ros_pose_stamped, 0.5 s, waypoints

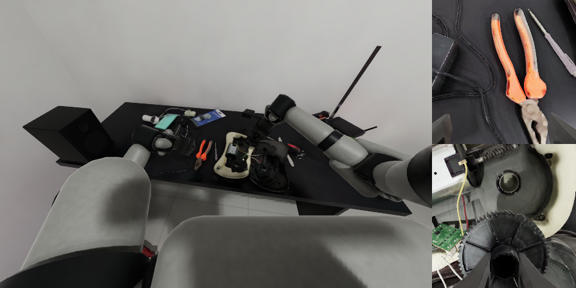R 566 -118 120, 20 28 -94, 80 -61 -2, 19. L 515 191 129, 60 -31 -74, -46 -89 0, 67. Base. Camera 64 59 591, 70 0 -71, 0 -100 0
right_pose: {position: {x: 0.5658, y: -0.1179, z: 0.1201}, orientation: {x: -0.883, y: -0.436, z: -0.152, w: 0.085}}
right_gripper: {position: 0.0186}
left_pose: {position: {x: 0.5150, y: 0.1905, z: 0.1288}, orientation: {x: 0.906, y: -0.221, z: 0.350, w: 0.084}}
left_gripper: {position: 0.0674}
base: {forward: 0.0000, left: 0.0000, turn_left: 0.000}

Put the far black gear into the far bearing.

right_pose: {position: {x: 0.5683, y: -0.1134, z: 0.1193}, orientation: {x: -0.884, y: -0.434, z: -0.154, w: 0.081}}
right_gripper: {position: 0.0124}
left_pose: {position: {x: 0.5152, y: 0.1904, z: 0.1289}, orientation: {x: 0.906, y: -0.221, z: 0.351, w: 0.084}}
left_gripper: {position: 0.0683}
